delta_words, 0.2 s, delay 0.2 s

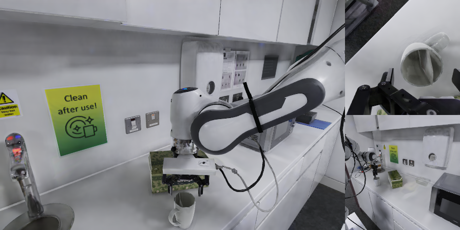R 42 427 470, 2 100 -2, -100 3 7, 88. Camera 552, 0 31 95, 100 0 0

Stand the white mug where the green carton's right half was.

R left 3 down 30 away 2 tipaway 1 cw 1 tipleft 1 open 1
